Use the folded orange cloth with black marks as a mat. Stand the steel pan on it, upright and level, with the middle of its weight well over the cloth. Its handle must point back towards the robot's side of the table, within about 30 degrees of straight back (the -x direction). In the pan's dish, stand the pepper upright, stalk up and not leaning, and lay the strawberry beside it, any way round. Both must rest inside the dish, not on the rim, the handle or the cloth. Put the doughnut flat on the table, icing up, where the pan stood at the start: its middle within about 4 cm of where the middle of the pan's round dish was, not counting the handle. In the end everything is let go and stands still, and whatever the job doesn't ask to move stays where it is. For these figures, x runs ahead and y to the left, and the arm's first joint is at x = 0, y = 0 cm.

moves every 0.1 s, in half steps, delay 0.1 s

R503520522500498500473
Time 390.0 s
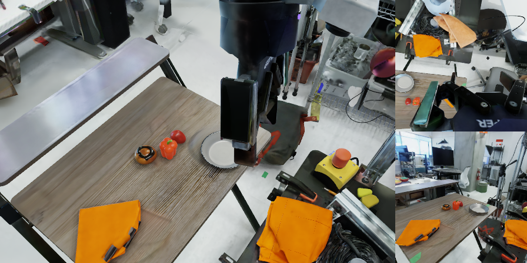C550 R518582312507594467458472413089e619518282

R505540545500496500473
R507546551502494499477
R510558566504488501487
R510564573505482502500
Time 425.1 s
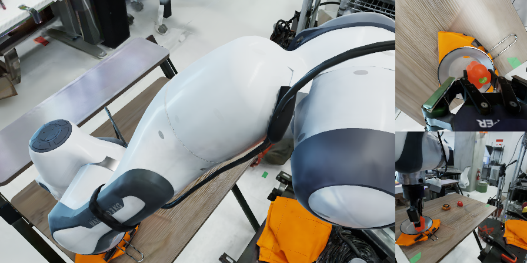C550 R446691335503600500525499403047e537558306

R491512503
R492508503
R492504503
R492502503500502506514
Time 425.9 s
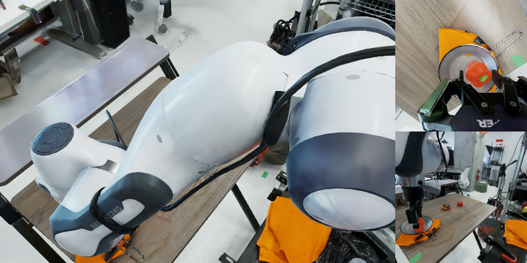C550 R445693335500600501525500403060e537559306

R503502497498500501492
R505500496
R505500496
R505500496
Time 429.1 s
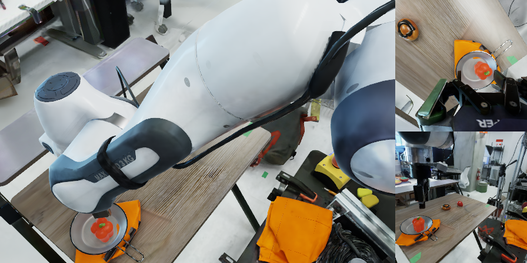C550 R450674346500600500519500402069e545548308

R537502563500514500500
R541504575500516500500
R532502563501512502500
R532500567501512502500
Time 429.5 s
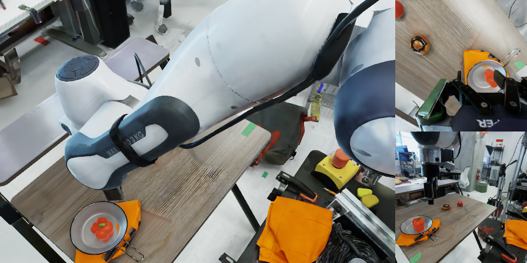C550 R457674355501600499513499401069e547546311

R533498571501514502500
R536498581501516502500
R529498566501512502500
R531500570503512501500
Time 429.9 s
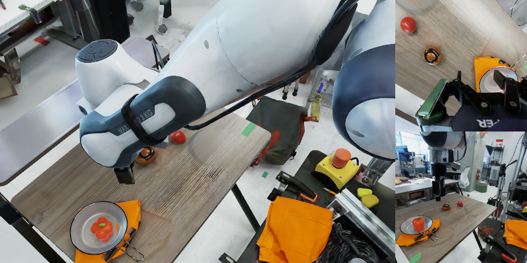C550 R462674366501600499505499400069e549546314

R531500572503514501500
R536500579501516502500
R527500565501512502500
R529500570501514502500
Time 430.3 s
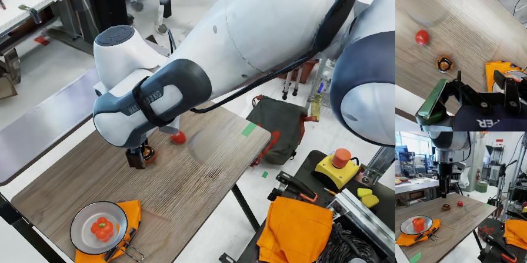C550 R468674376501600499498499400069e550546317

R530500574501514502500
R533500584503516501500
R522502569503512501500
R522502575503512501500
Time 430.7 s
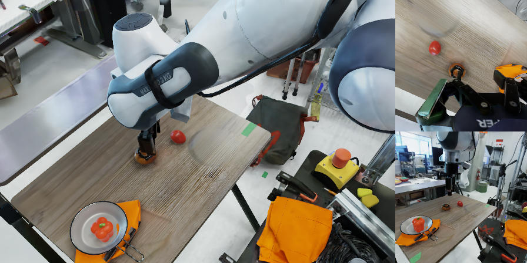C550 R474673385501600499491499400069e552546321

R521504578501514502500
R525506591500516500500
R518508576500512500500
R517522581502512499500
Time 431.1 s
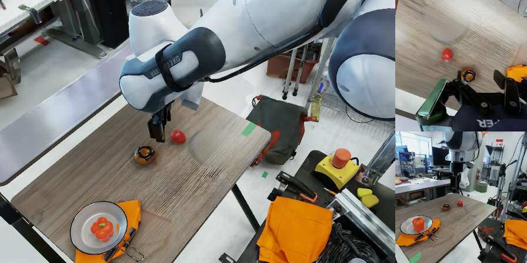C550 R479673393500600499484499401069e554546324

R517534579502512499500
R517540579502512499500
R513540574502512499500
R505544562502508499500
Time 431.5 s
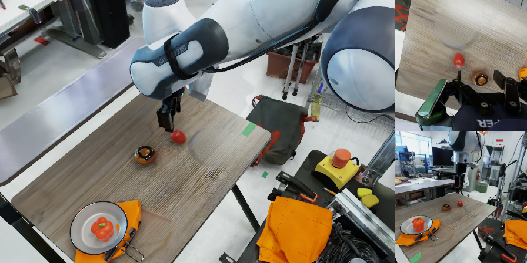C550 R485674404500600499477499403069e554549328

R496546548
R490548537
R488546532503502501500
R488540532
